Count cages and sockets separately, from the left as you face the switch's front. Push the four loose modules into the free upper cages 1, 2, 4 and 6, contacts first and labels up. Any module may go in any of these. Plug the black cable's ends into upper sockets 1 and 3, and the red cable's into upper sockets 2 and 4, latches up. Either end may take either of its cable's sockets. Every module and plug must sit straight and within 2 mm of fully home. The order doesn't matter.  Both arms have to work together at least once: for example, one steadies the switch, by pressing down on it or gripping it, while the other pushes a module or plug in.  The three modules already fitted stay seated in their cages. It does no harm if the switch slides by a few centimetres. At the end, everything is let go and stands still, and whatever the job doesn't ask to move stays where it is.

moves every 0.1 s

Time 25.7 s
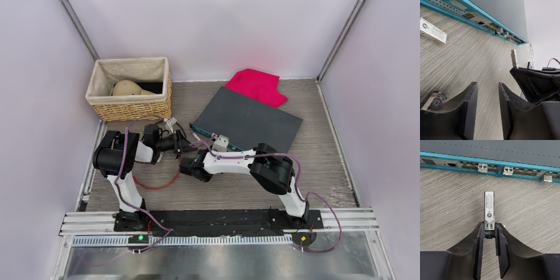C561 R506728360538554575590496457013 L479729373592523532533411468026

R496498502501501504490 L499490507511500497500
R497498502501500503490 L501489507511500498500
R498497502 L501489508511500498500
R499498501 L501489508510500499500
L501491506508500499500
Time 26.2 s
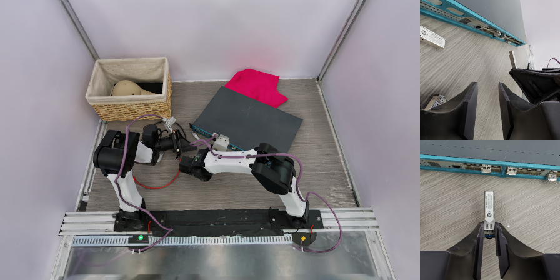C561 R505727361536555575590501456013 L479727374592520533532413463026

L500494504506500500500
L500496503504499500500
L500498502
hold
hold
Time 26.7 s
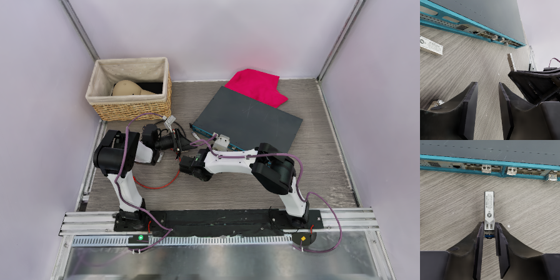C561 R505727361536555575590501456013 L479726375593517534531414459026

hold
hold
R503508504501506499490 L503500498
R507516508503512500490 L505500496498499500500
R510520514504515500490 L510498493498498499500
R512523519504516500490 L514495491498497499500
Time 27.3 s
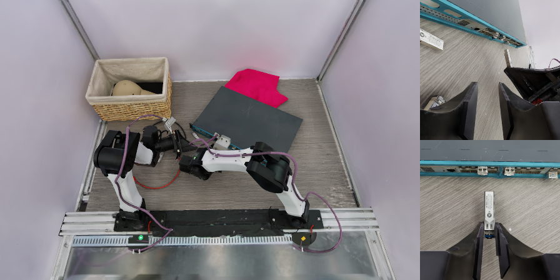C561 R507731363542554573586501449013 L480727373592519534532413462026

R511516517503512499490 L516493491499497499500
R507508514503508500490 L513491495500497499500
R503503508502505500490 L508489501502497499500
R500502504502503499490 L504490504503497499500
R500502503 L503491504503498499500
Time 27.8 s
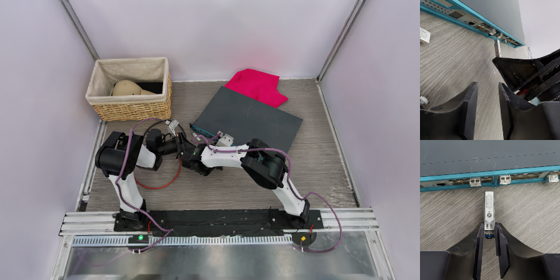C561 R509733366547554570582503442013 L483727370592519535532412465026

R500503503 L503492503
R501504502 L503492502
R501504502 L503493502
R501503502 L502493501
R501501502 L501495501
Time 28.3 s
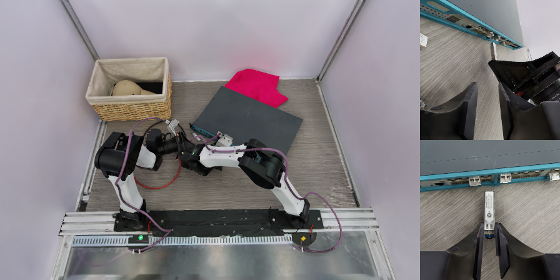C561 R509734366549553569581502441013 L484726371591518536532413463026

R500498502 L501497501
R500497502
R500498502
hold
hold
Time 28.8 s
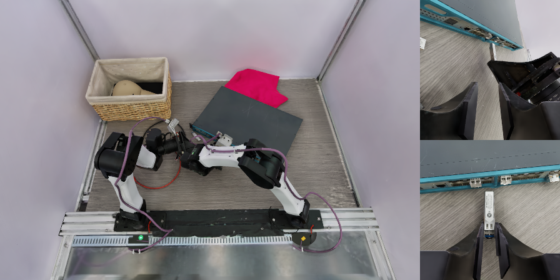C561 R509734367549552570581503441013 L484725371591518537532413463026

hold
hold
R502499500499498497490
R503498499497496494490
R505498502498497494490
R506499504498498495490
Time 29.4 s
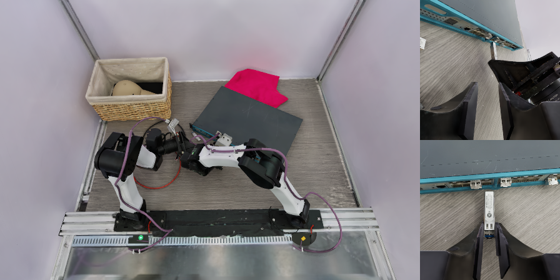C561 R510733367550551570582500442013 L484725371591518537532413463026

R505499506498499496490
R505500507498499497490
R503500506
R501500505
R499500504
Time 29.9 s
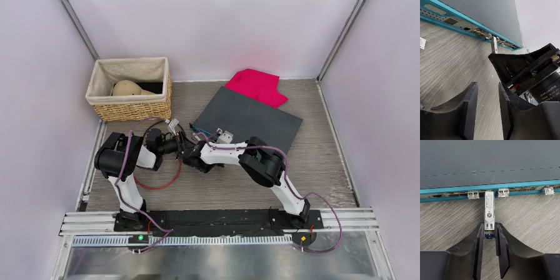C561 R512733369552551569581497442013 L484725371591518537532413463026

R497500502
R497500502
R496500501
R496500501
R497500501
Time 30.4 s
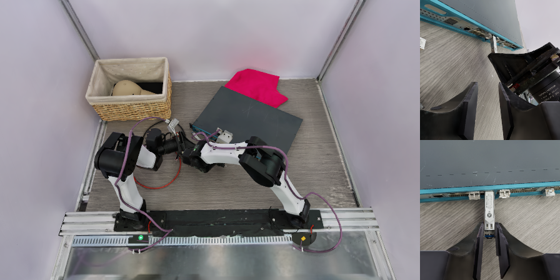C561 R512733370551551569582496442013 L484725371591518537532413463026

R498500501
hold
hold
hold
hold
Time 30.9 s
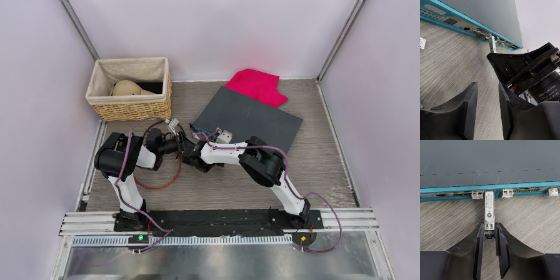C561 R511733370550551570582497443013 L484725371591518537532413463026

hold
R501498500501500500490
R501498501502501500490
R502497502
R502497502
R502498502
R502499503
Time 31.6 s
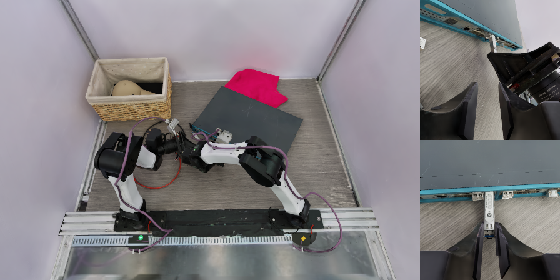C561 R512733370551550570582497443013 L484725371591518537532413463026

R502500503
R501500503
R500500503
R499500503
R499500504
R499500504
R499500505
R500500506
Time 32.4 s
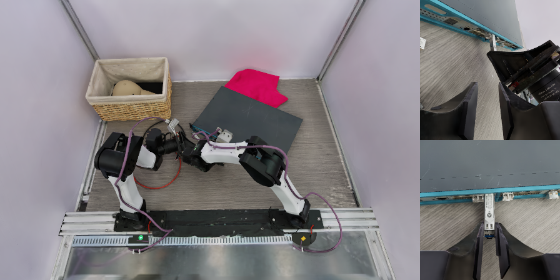C561 R512733371551550570582497443013 L484725371591518537532413463026

R501500505
R502500504
R503499502501501500490
R504499501500502500490
R503500501
R502500502
R502500501
R502500501
R502500501
R502500501
R502500501
R502500501
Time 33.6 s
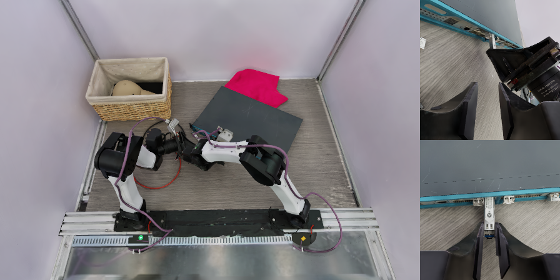C561 R512733372551550570581498442013 L484725371591518537532413463026

hold
hold
hold
hold
hold
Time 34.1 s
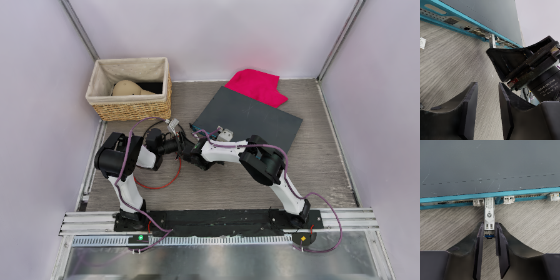C561 R512733372552551569581498441013 L484725371591518537532413463026

R502500500498497500490
R502500500497495502490
R503499500497493502490
R503498500497492503490
R503499501497493502490
R503501502496494502490
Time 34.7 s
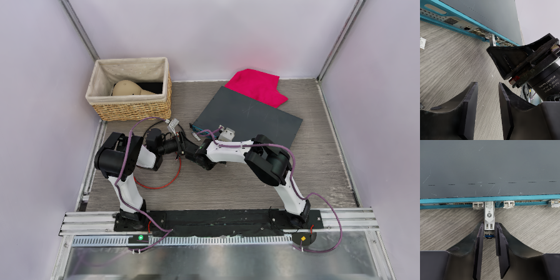C561 R513733373547552572584498446013 L484725371591518537532413463026

R503500502497495501490
R502500502497497502490
R502499502497497502490
R502498502498498502490
R501499501498498503490
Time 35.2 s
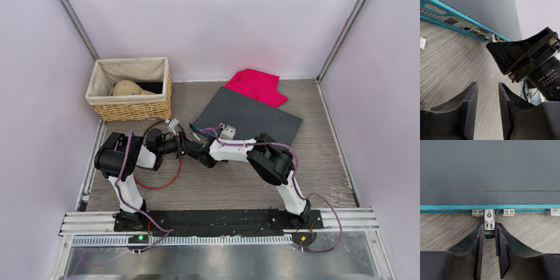C561 R515733375546552572585496448013 L484725371591518537532413463026

R500499499499498503490
R500499499499499503490
R500499499499499503490
R499498497499498503490
R499499497499498502490
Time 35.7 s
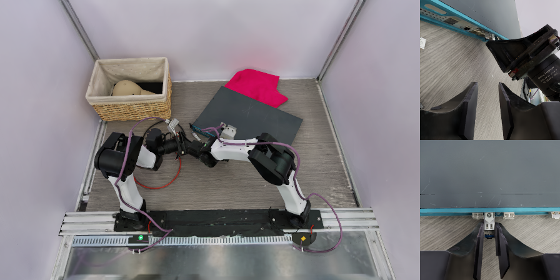C561 R515733376545553572585498448013 L484725371591518537532413463026

R498499496
R498499497
R499499497
R499499497
R499499498
R499499498
hold
R500500499500500500514 L499497524497492505493
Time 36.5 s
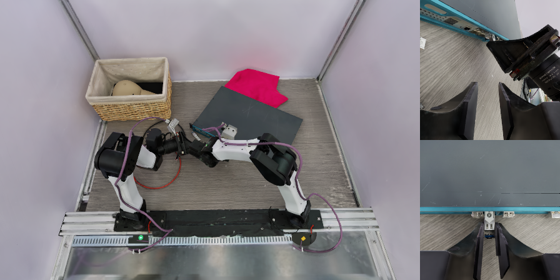C561 R515733375544554572586498449013 L484725371591518537532413464025

R501500500500500500512 L499493548495484509493
R501500501500500500519 L498489569494477514486
R499501501501500501508 L497487577494474516490
R495502497501500501507 L494492575492472518489
R493503493 L492498573491471519494
